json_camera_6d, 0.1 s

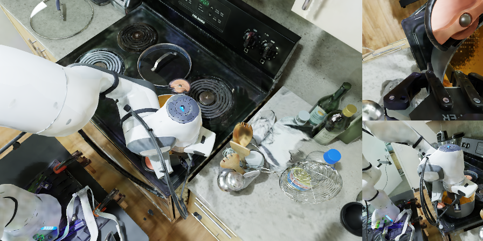R -3 113 882, -2 40 91, -43 -83 36, 30. Camera 936, 1 -45 -89
{"arm": {"position": [-0.003, 0.113, 0.882], "rotation": [-0.903, 0.384, -0.191, -0.429, -0.830, 0.357], "gripper": 0.030}}

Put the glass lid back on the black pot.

{"arm": {"position": [-0.003, 0.098, 0.856], "rotation": [-0.904, 0.382, -0.191, -0.427, -0.831, 0.357], "gripper": 0.044}}
